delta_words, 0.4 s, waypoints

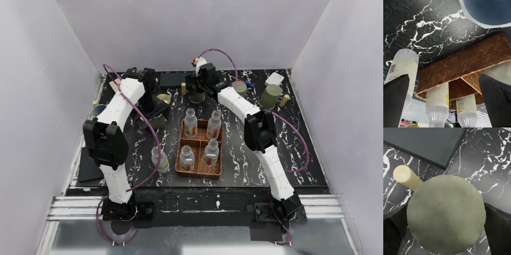R 22 759 696, -40 51 76, 88 0 47, 90. L -152 709 432, 0 100 -2, 65 2 76, 90. Camera 853, -1 86 50, 100 1 0

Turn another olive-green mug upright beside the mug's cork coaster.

R right 1 down 2 near 1 tipaway 0 close 3 L open 1
